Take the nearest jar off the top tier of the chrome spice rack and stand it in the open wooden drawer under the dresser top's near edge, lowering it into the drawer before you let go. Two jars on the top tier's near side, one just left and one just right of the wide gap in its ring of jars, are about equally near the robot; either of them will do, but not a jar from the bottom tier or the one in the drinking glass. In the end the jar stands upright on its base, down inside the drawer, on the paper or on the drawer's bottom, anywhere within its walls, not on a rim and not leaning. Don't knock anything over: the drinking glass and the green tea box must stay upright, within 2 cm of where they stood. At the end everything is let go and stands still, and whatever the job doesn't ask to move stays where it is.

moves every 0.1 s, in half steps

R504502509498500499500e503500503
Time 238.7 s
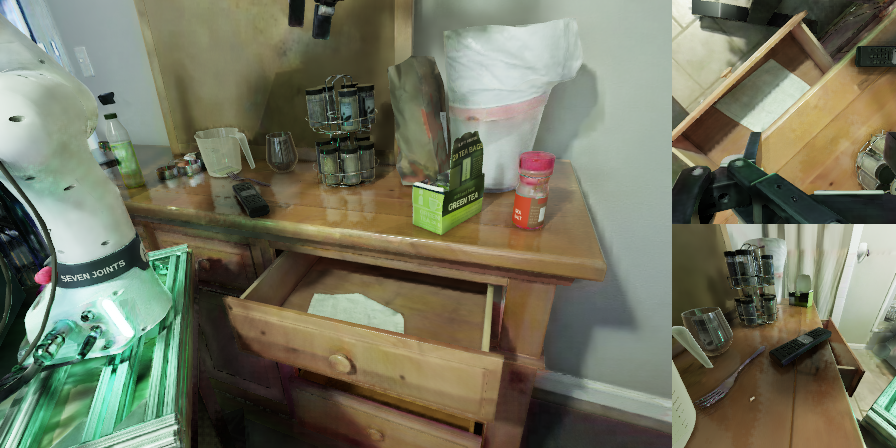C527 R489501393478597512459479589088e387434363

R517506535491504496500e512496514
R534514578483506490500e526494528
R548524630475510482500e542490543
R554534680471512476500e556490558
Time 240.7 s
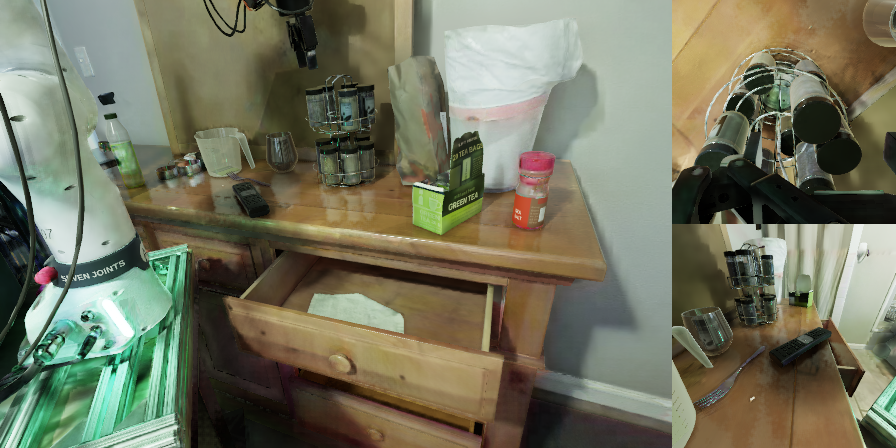C527 R482518485510599504467500595088e407433386

hold
hold
R497500497
R497500495
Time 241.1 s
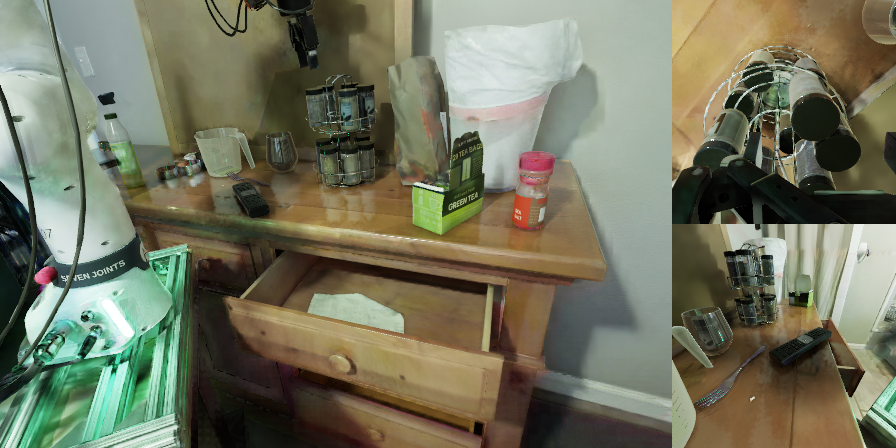C527 R482518485510599504468500595088e407433386

R497498495
R497498497
hold
hold
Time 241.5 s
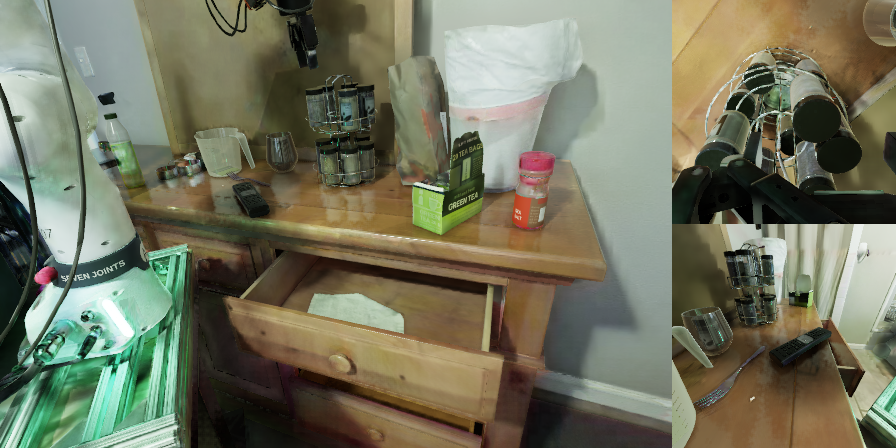C527 R482518485510599503468500595088e407433386

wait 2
R500522502
R501544506
R501544506
R504554507
R506554509
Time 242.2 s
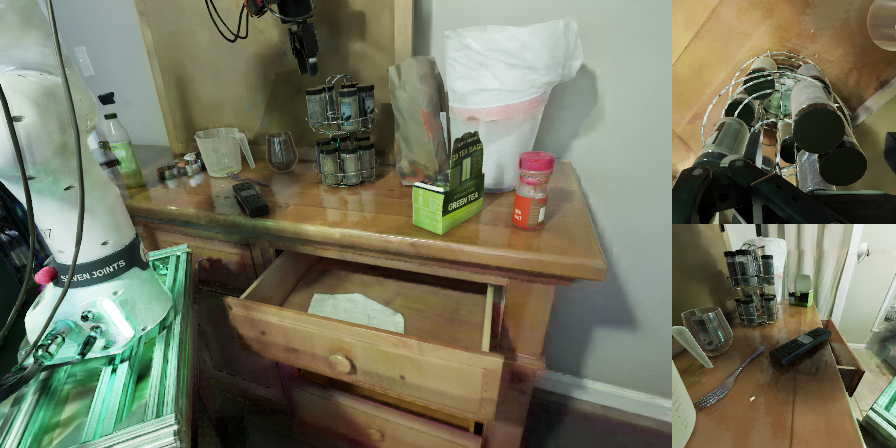C527 R482523485508600502468501595088e409434387

R506554509
R504546507
R504540507
R503534505
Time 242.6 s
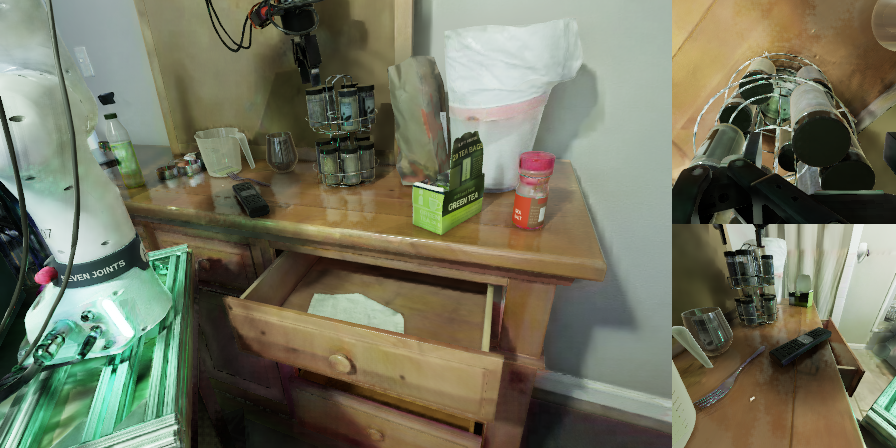C527 R482528486508600502468501595088e412434388

R503532505
R503532503
R503528503
R503528503
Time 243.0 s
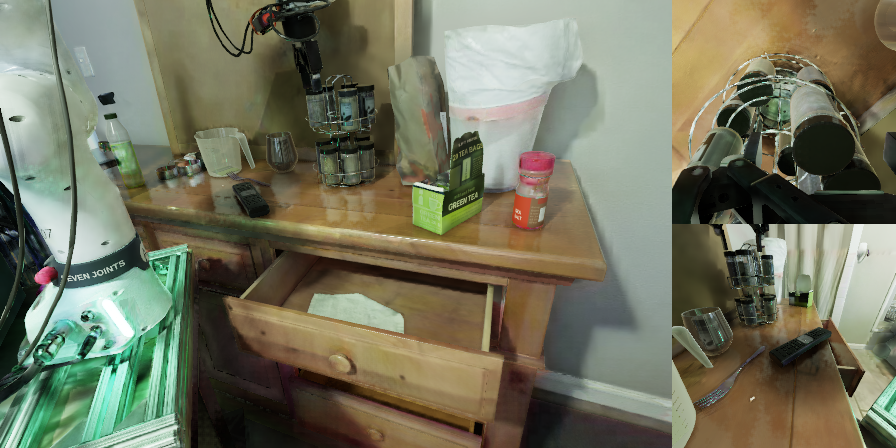C527 R483531486508600502468501595088e413435388

R503528503
R503524503
R501520504
R501516504
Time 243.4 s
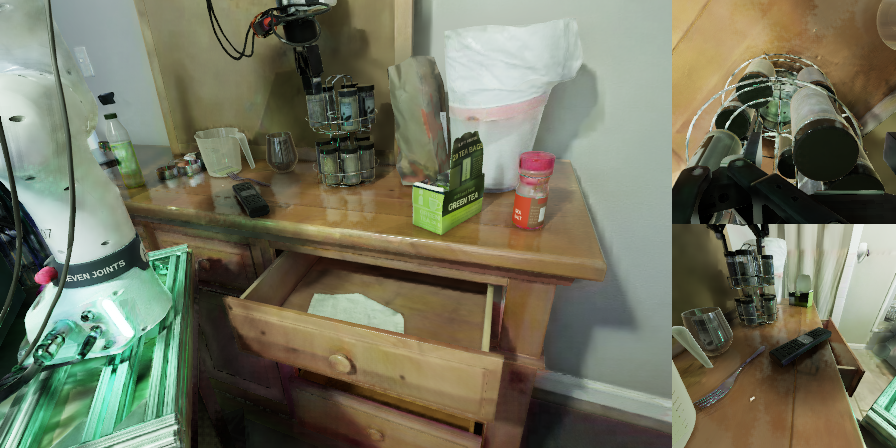C527 R483533486508600502468501595088e414435388

R501514504
R501512504
R501512504
R500512502
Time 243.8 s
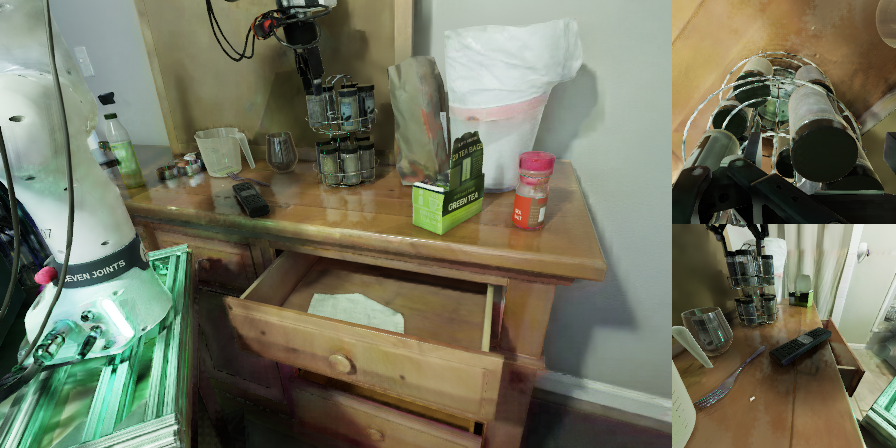C527 R483534486509600503468500595088e414435388

R500508500
hold
hold
hold
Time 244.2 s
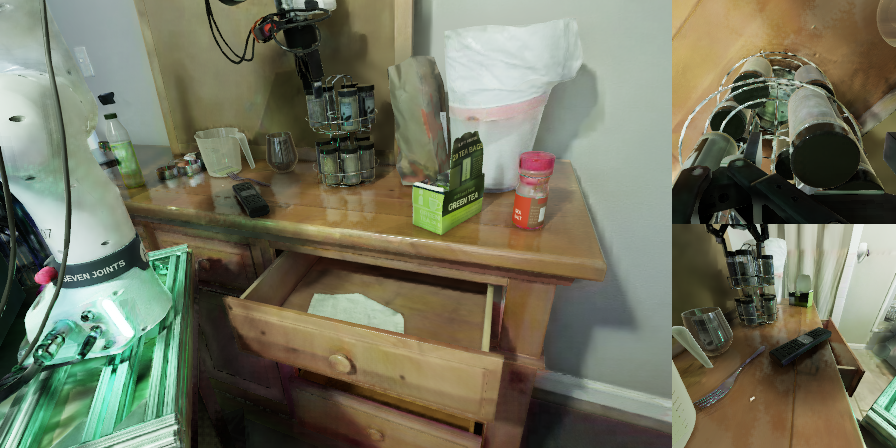C527 R483535487510599503468500595088e414435388

R500496498
R500496498
R500496498
R500496498
R500496498
R500496498
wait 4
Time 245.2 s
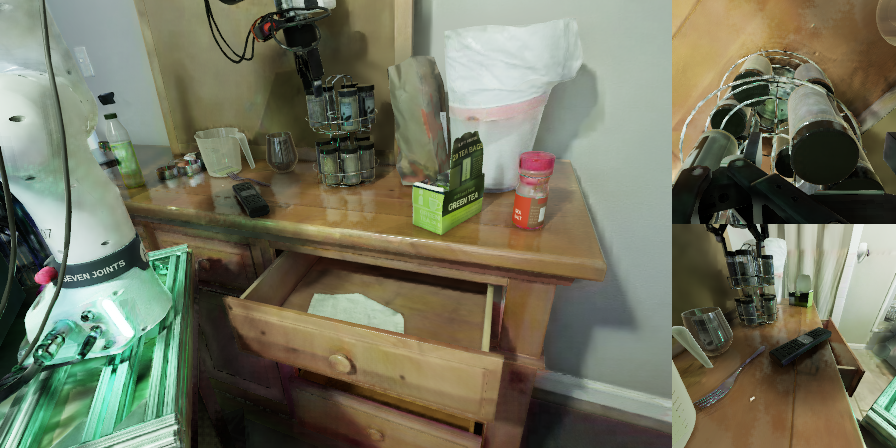C527 R483534487510599503468500595088e413435388

R498502499500498500460
R498502499500498500460
R498502499500498500460
R498500499500498500460
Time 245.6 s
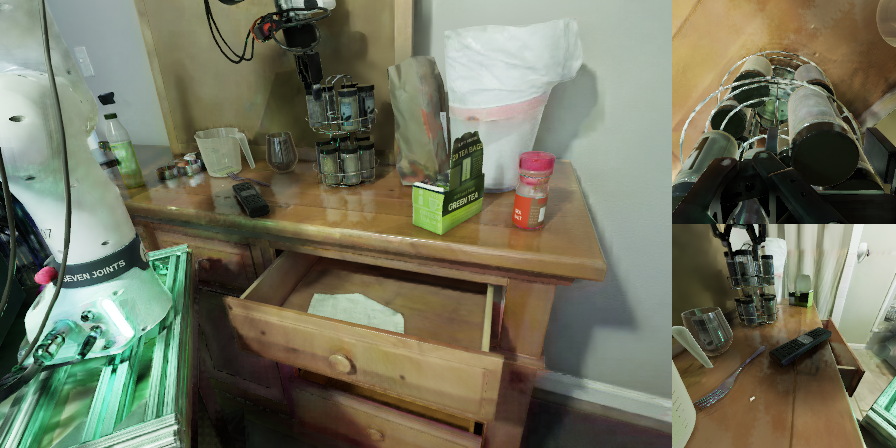C527 R483534486510599503467500595060e413435388

R500500498500498500460
R500500500500498500460
R500500500500498500460
R500500500500498502460
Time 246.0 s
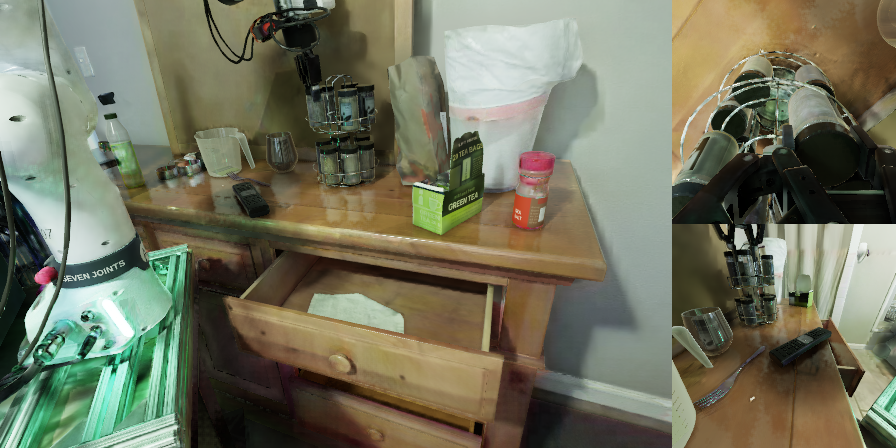C527 R483534486510599503467500594044e413435388

R500500500500500502460
R500500500500500502460
hold
hold
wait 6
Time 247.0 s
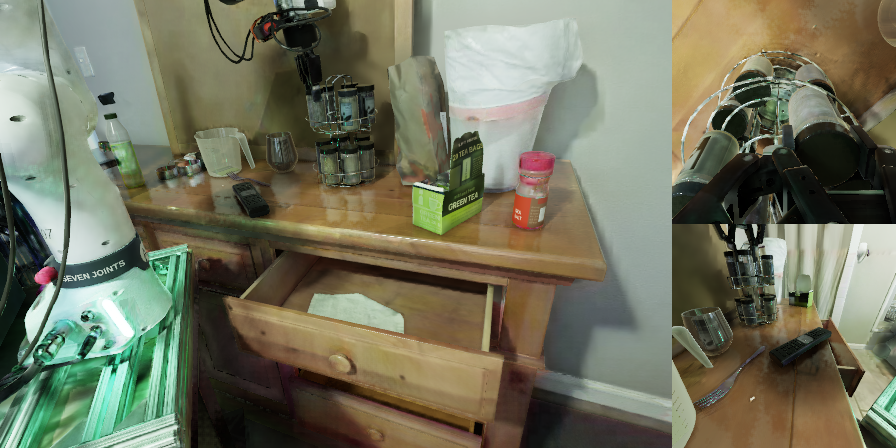C527 R483534486510599503467500594044e413435388

hold
hold
R499484502
R499468502
R500438502
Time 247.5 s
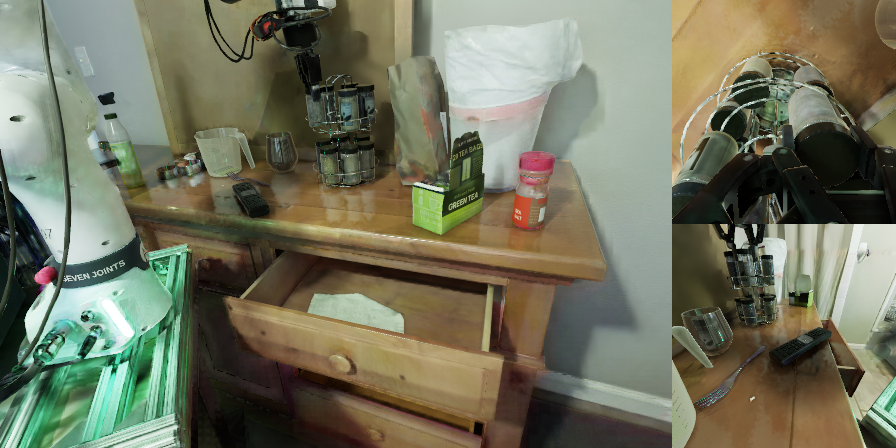C527 R483533486509600504467499594044e412434388

R502412501
R502400485
R503400470
R504422441500496498490
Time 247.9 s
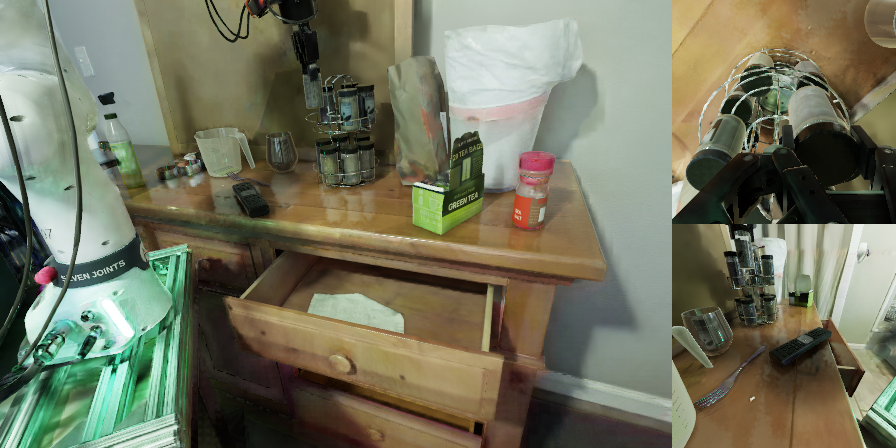C527 R482521485509600504467499594044e408434386

R506444420498494499490
R506468403497492497490
R505488391497492497490
R504500385497492497490
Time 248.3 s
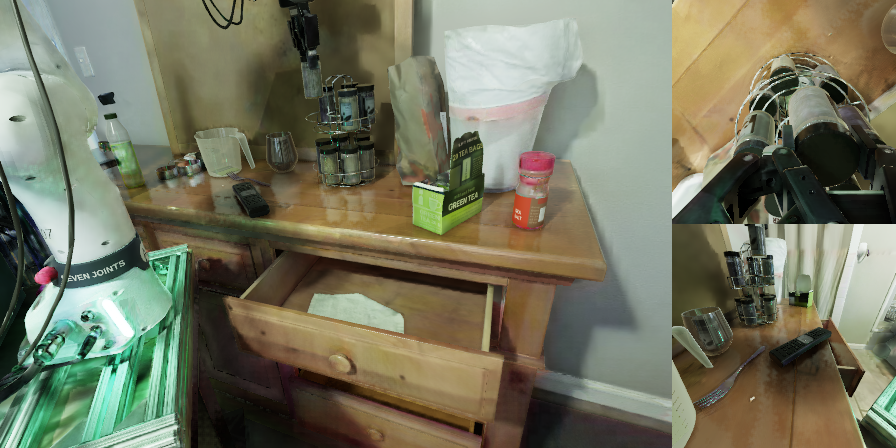C527 R483515474508600504462499593044e399433381

R501504382497492497490
R501506382497492495490
R501506384497492495490
R500508386497492495490
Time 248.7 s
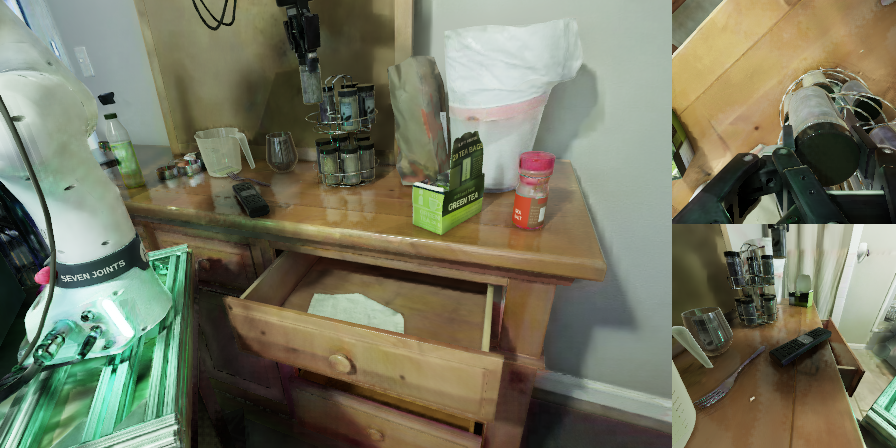C527 R484516458508600504458500591044e390433376

R500510388499492494490
R500514388499492496490
R503516390499492496490
R503520392499490494490
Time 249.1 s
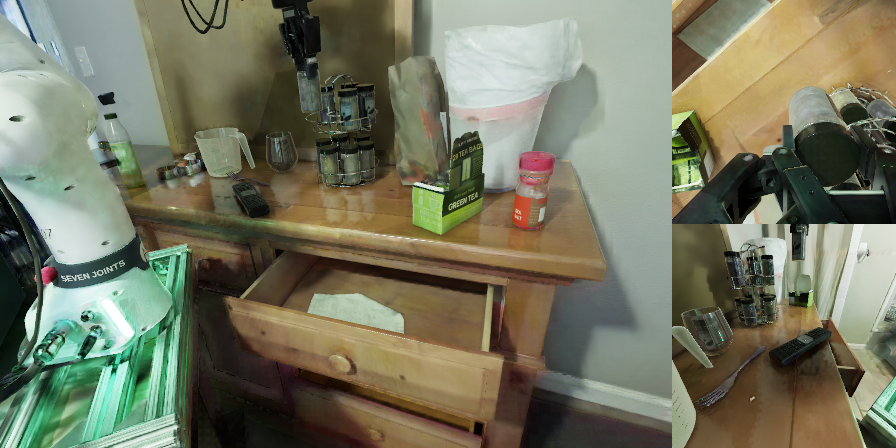C527 R483518443507600504453500588044e382434372

R504522396499490494490
R505528398499492494490
R507530399498492492490
R509536399498492492490
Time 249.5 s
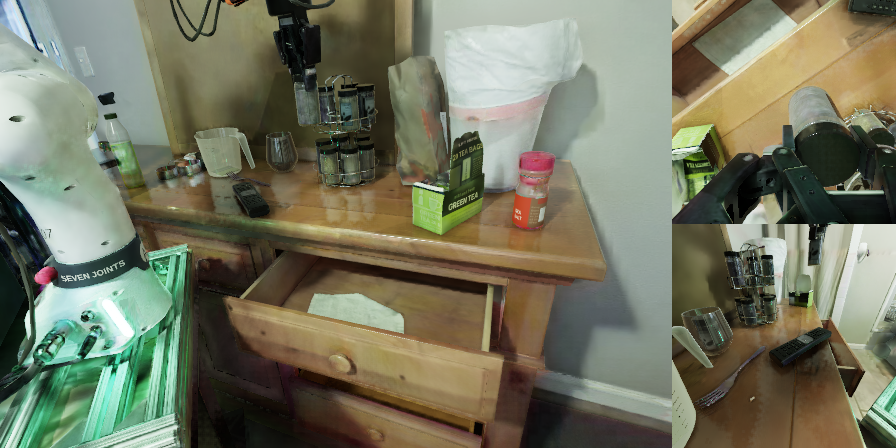C527 R483521429505600504449499586044e376436367

R511538398498492490490
R513544398496490491490
R513548398493490489490
R516554401493490489490
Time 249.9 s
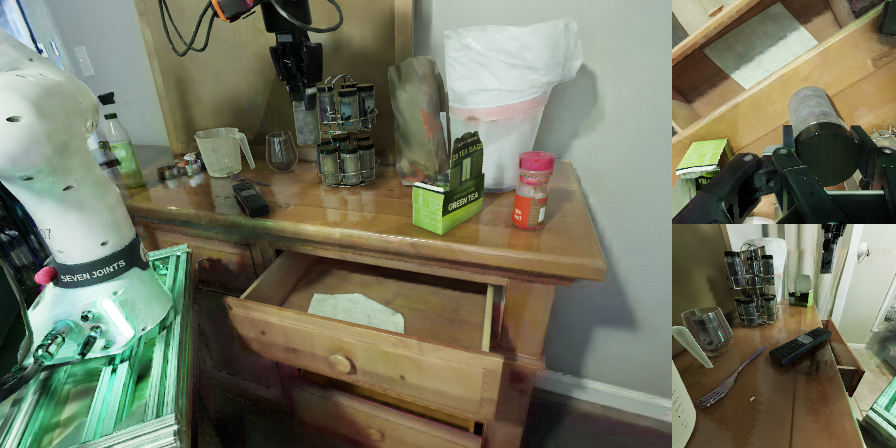C527 R483528417505600506444498583044e372438365

R514560403493490489490
R516566409493492489490
R515570412492492492490
R515576420492494492490
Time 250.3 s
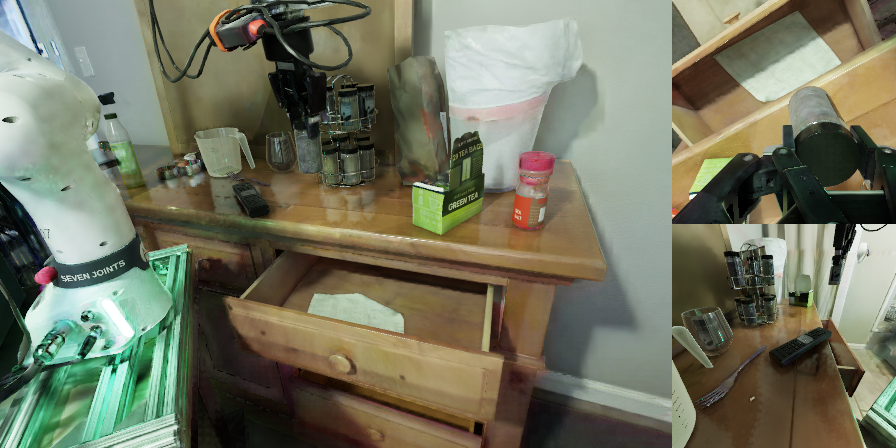C527 R483538406506600506441498581044e371438364

R514580426492496492490
R515586436492498492490
R516592442492498494490
R516596450492498494490
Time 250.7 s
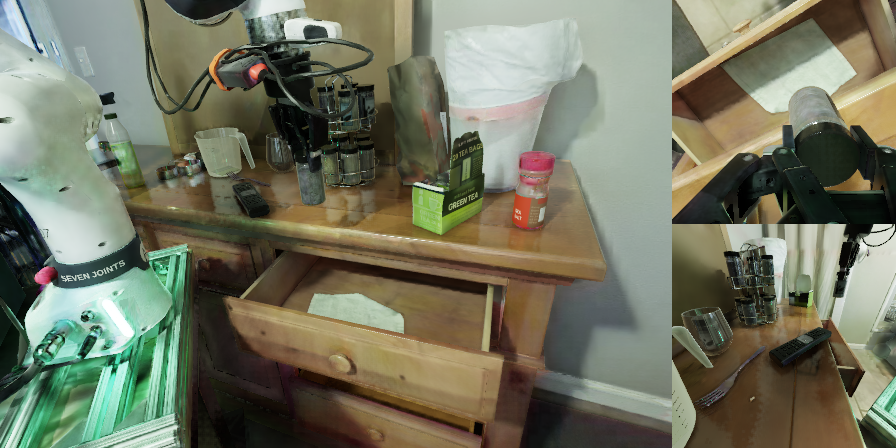C527 R483550399507600506440499580044e373437364

R518600456493498496490
R518602464493498496490
R517604471493498496490
R519604477491498496490
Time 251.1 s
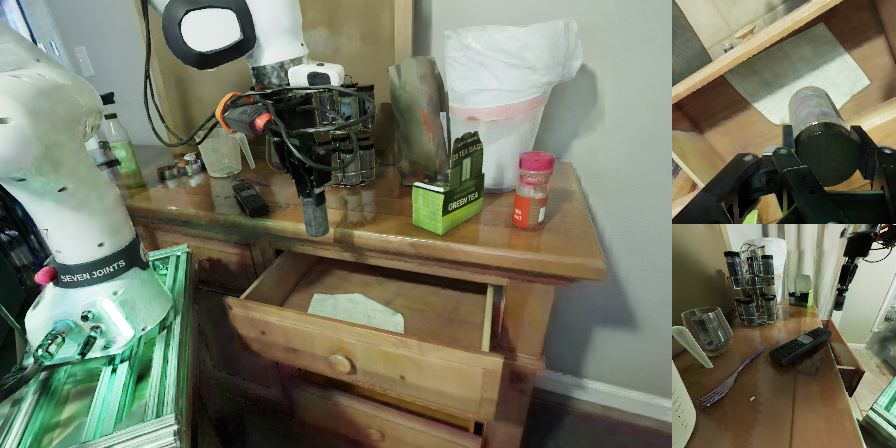C527 R483564396508599506440500580044e382434367

R518606481493498498490
R517608485493498498490
R516608490494498500490
R515610492494498500490
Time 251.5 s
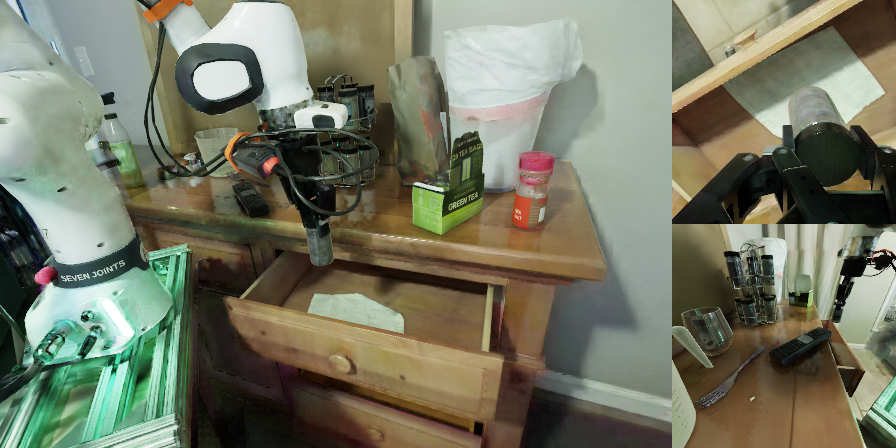C527 R483578395509599505440501580044e399432371

R515612494
R514612497
R513608503
R514584507
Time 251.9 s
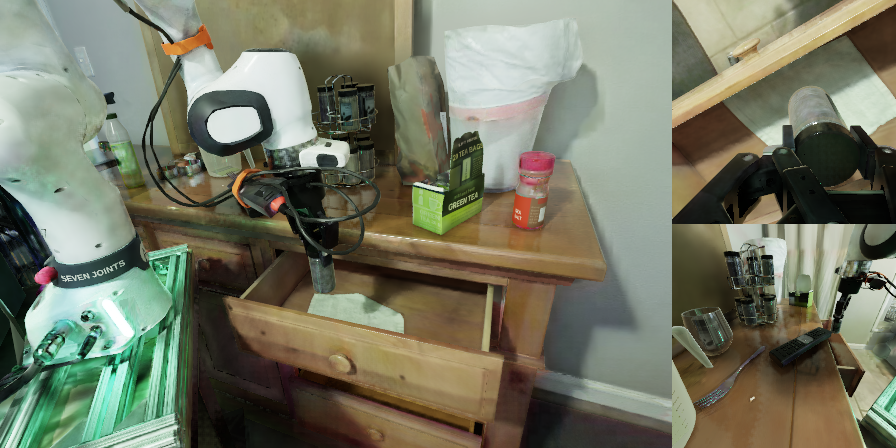C527 R483592393509600502439503579044e418434375

R517572510
R519562510
R519556512
R516550514
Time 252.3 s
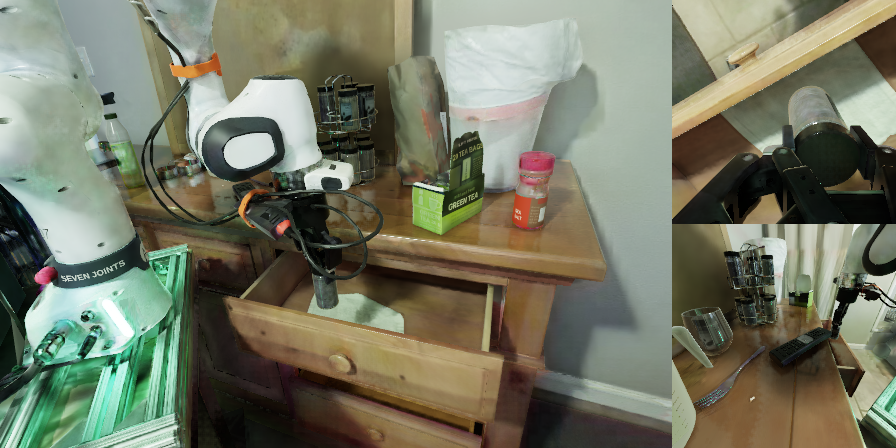C527 R484600392508600502440503580044e431438377

R513544517
R512536515
R512532515
R512530514
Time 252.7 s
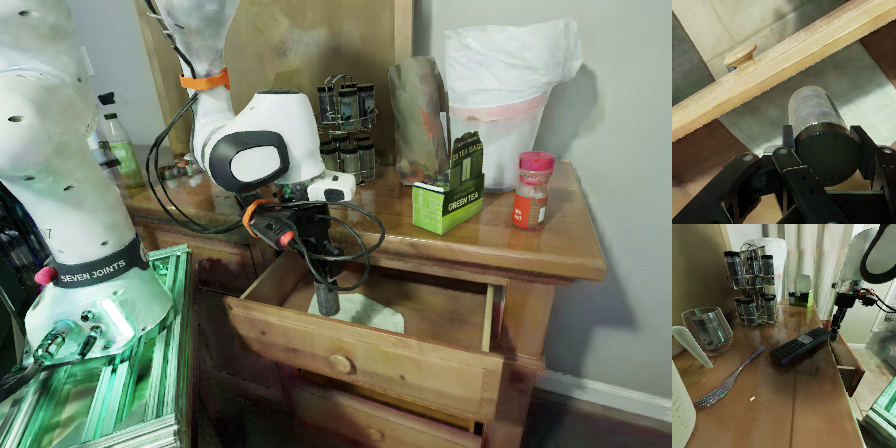C527 R484605392508600502440503580044e437441380

R510528514
R510528514
R508522515
R508516515
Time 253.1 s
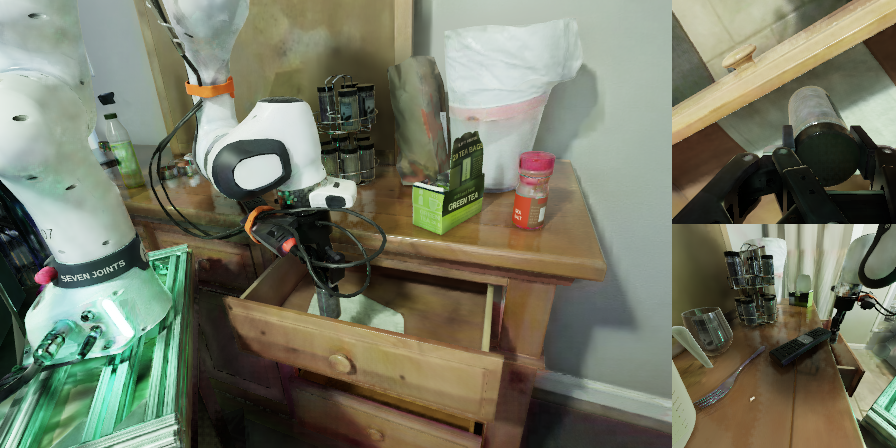C527 R484608392508600502440503580044e440443381

R508510515
R508506515
R508504515
R505504513
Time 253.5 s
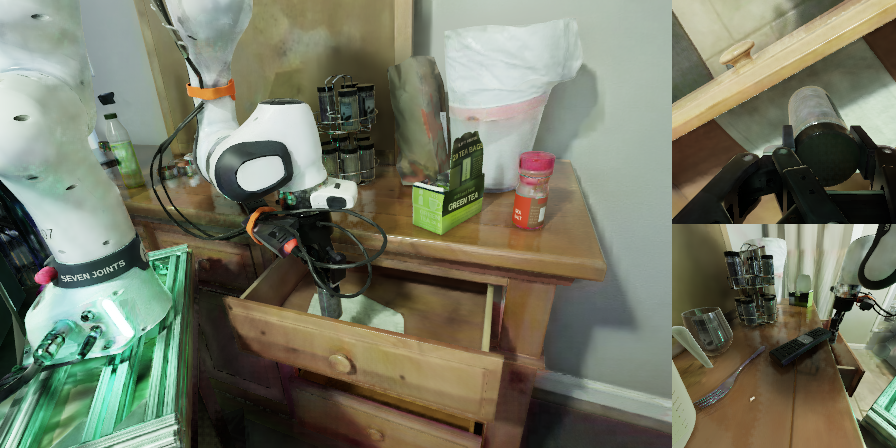C527 R485608393509600502440503580044e441443382

R504504507
R501504504
hold
hold
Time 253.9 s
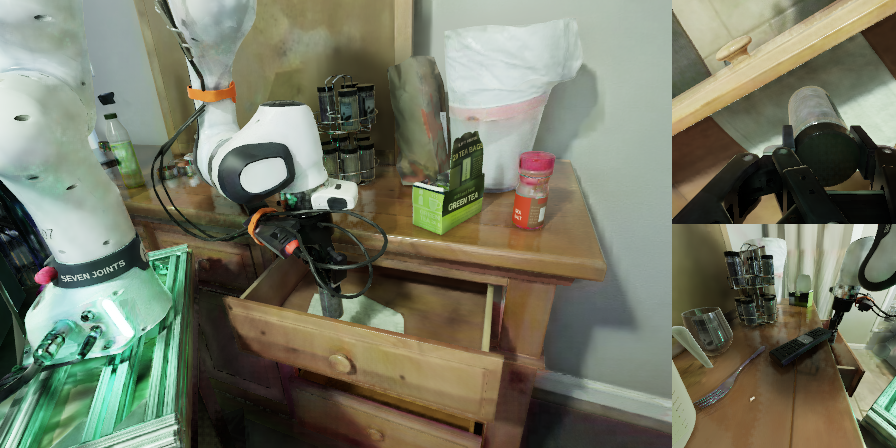C527 R485609394509600503440503580044e442444383

hold
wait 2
R503522505
R505546511
R506570515
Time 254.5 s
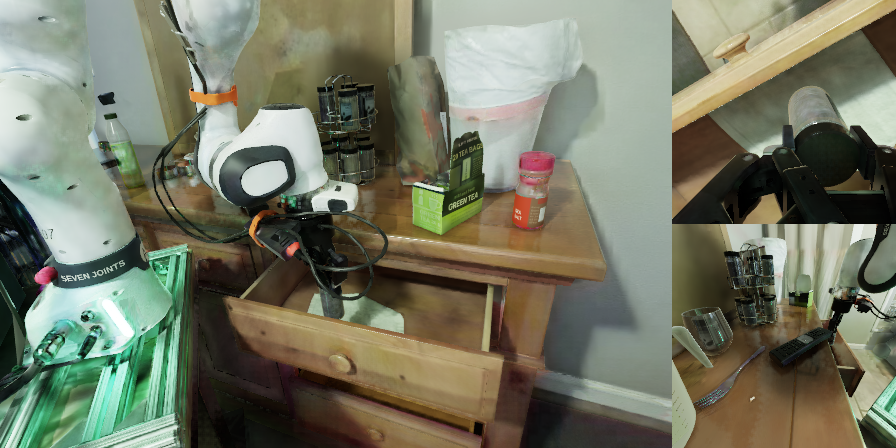C527 R485611395510599503439503580044e445446384

R506584517
R507572511
R508568506
R509558504
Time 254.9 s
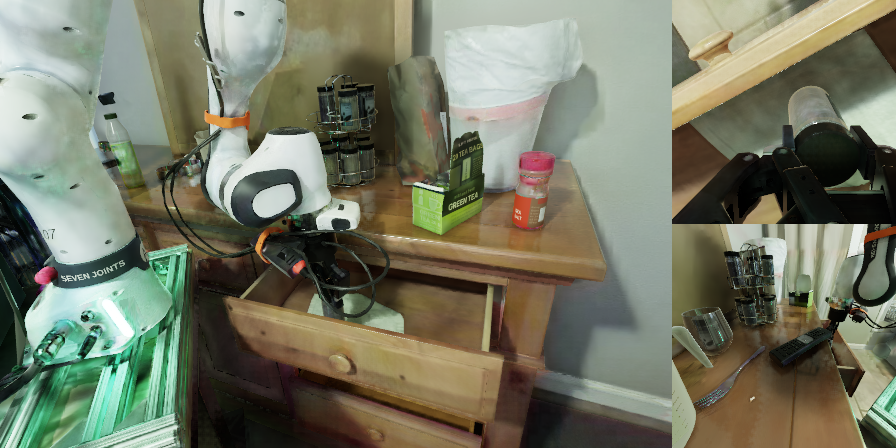C527 R485621397509600504439503579044e454455390

R509550504
R509544504
R507532502
R505526503
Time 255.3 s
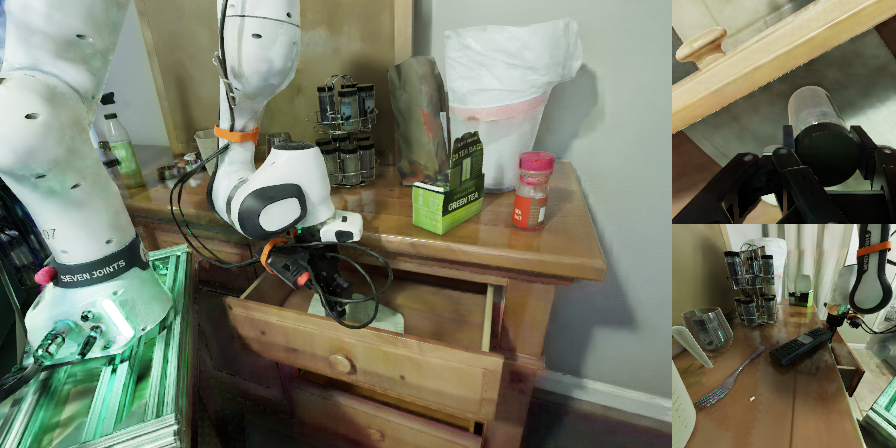C527 R486626398509600503439503579044e459460394

R504522501
R502522501
R503522503
R503522503
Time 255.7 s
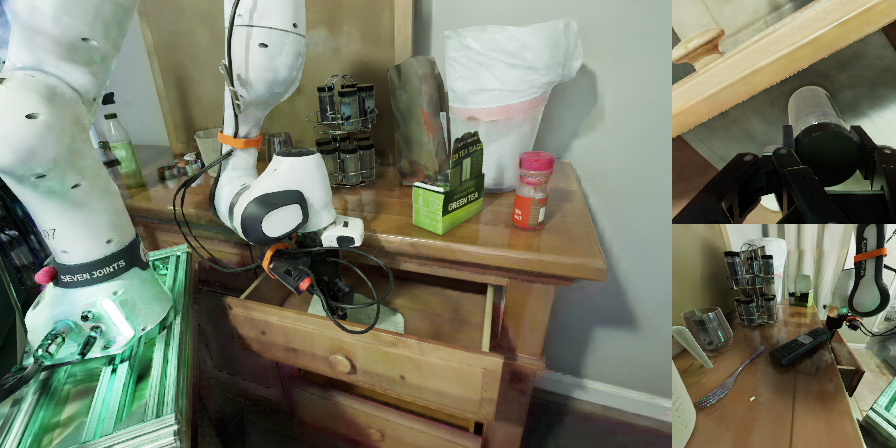C527 R487629398509600503438503579044e461463395

R501522504
R500518502
R500512502
R500508502
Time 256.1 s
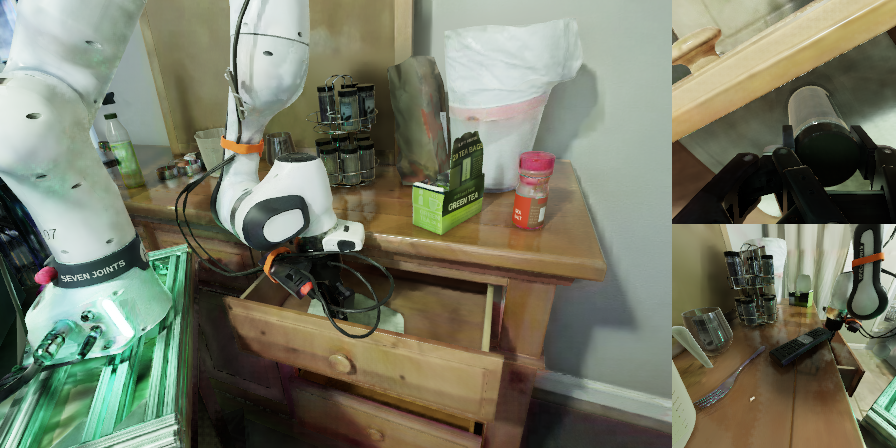C527 R487631398509600503438503579044e462465396

R500504502
R500504502
R500504502
R499504502
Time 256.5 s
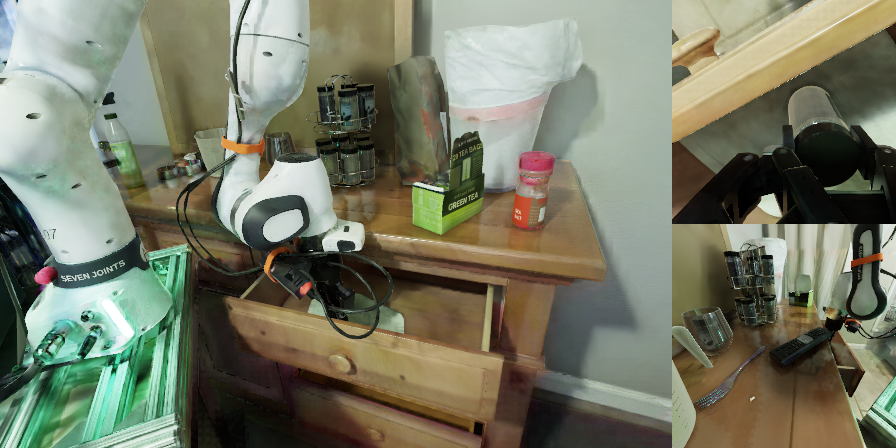C527 R487631398509600503440503580044e462465396

R499504502
hold
hold
hold
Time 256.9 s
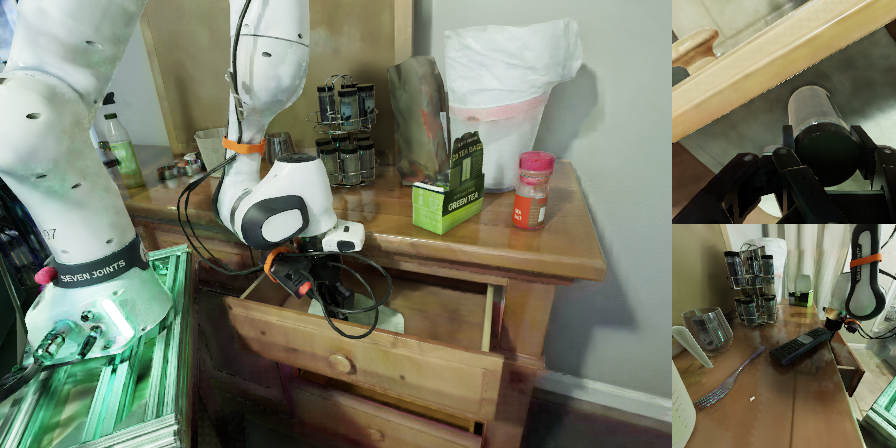C527 R487631398509600503440503580044e462465396

hold
hold
hold
R498502500500498500540
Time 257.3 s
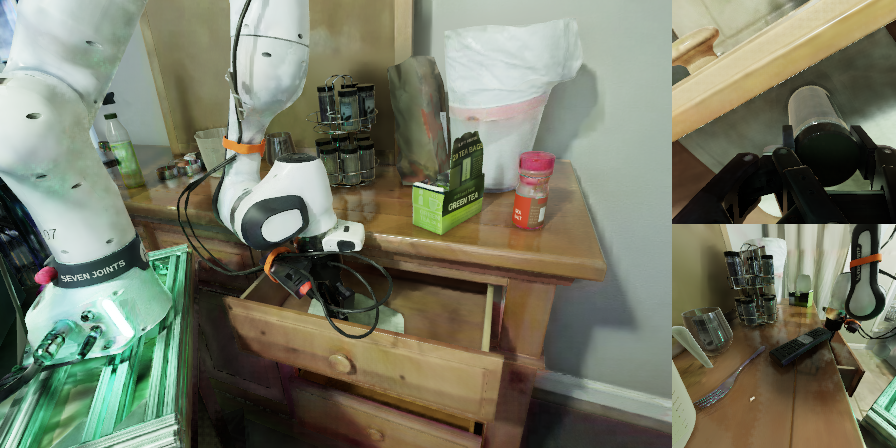C527 R487631398509600503440503580044e462465396

R498502500500500500540
R498502500500500500540
R500500498500500500535
R503496497500500500527
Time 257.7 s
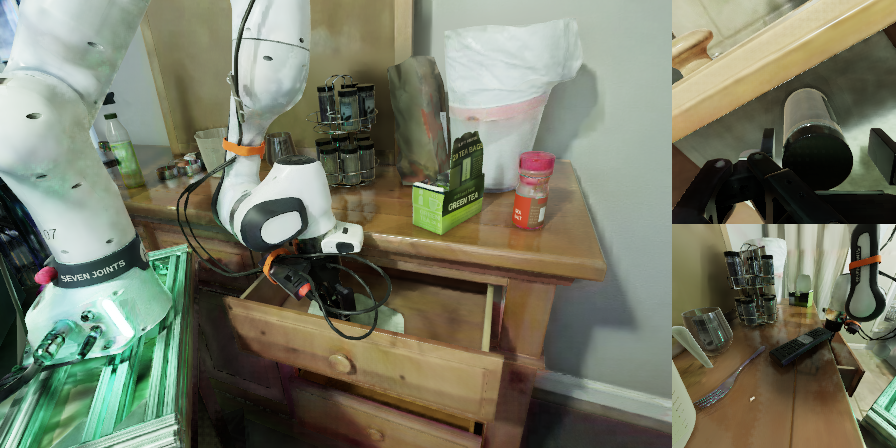C527 R486632399509600503440503580075e462466397

R503494497500500500517
R503494497500500500508
R501494498
R501494496
R501494496
R501494496
R501494496
R501494498
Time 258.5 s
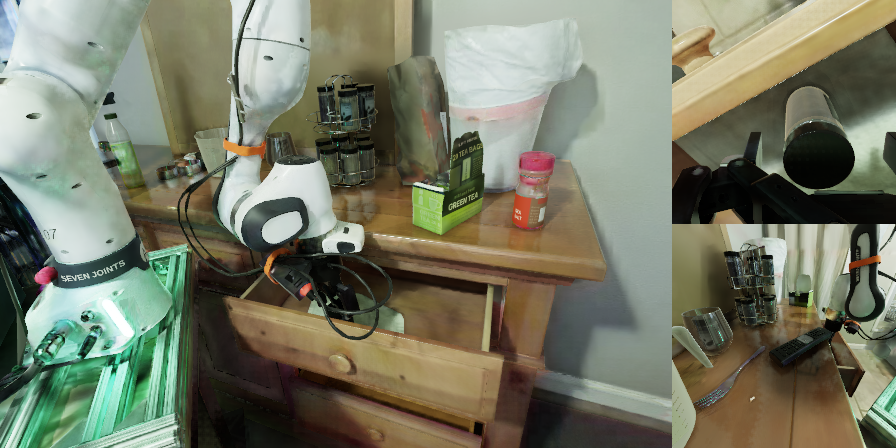C527 R487632398509600503440503580087e462466397

R500494498
R497476497
R494458493
R488422485
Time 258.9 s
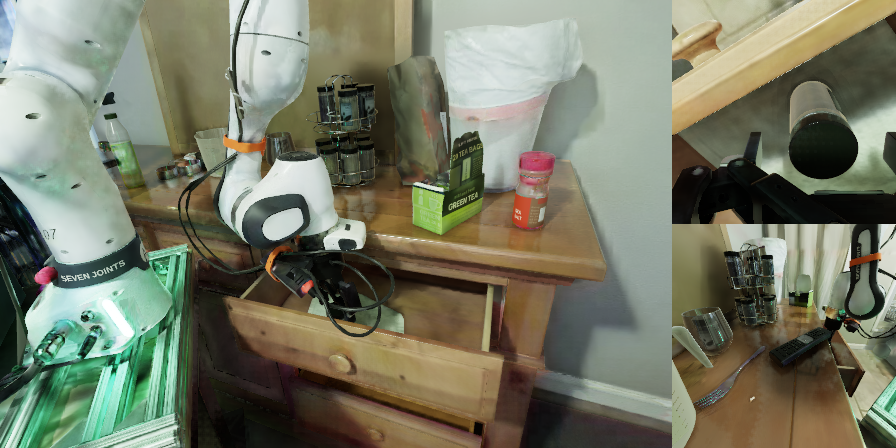C527 R488629398510599503440504580087e460463395

R479388476
R475364473
R472348472
R472342478
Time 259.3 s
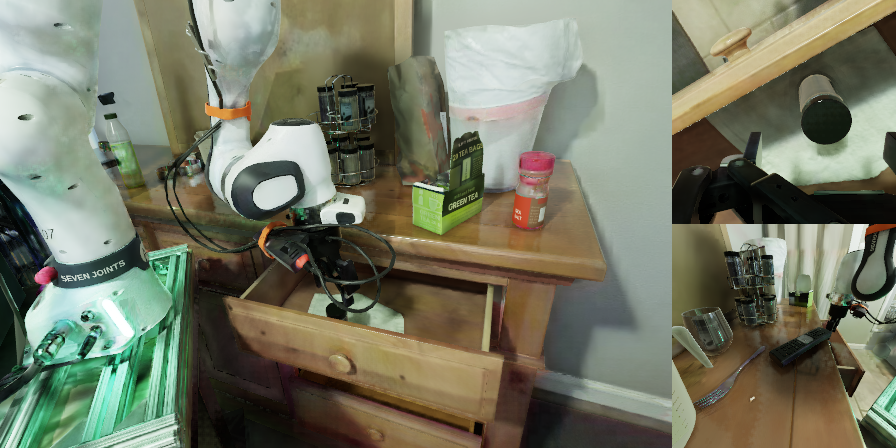C527 R488614395509600502440503580087e447449386

R473340484
R475358490
R479374489e311432470
R477416491
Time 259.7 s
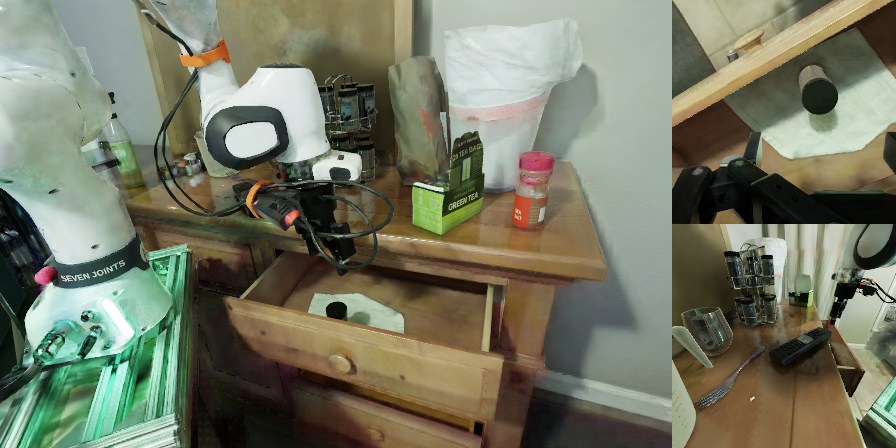C527 R487594393509600503440503580087e425436375

R479452499
R482480501
R486496502
R490502502
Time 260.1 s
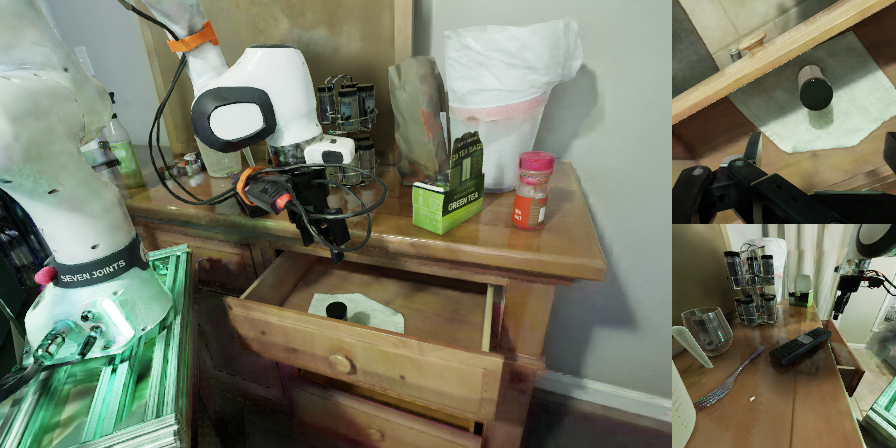C527 R485590392510600503439504579087e416433375

R493504504
R495502503
R497502503
hold
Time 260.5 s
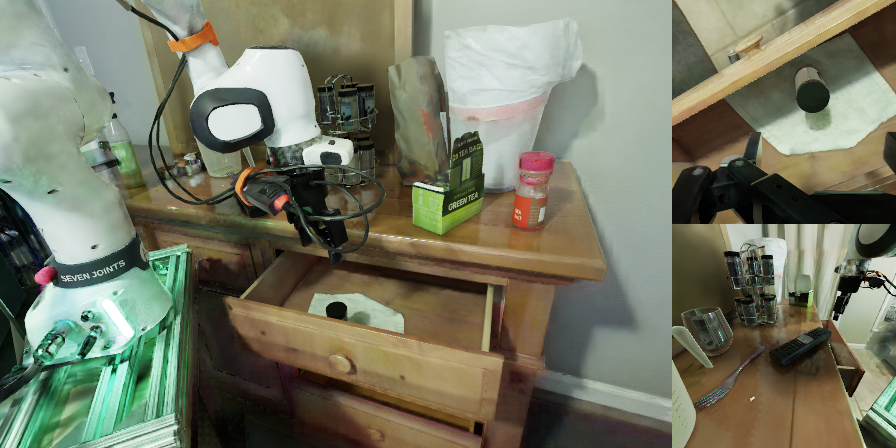C527 R484590393509600503439503580087e416433375

hold
hold
hold
hold
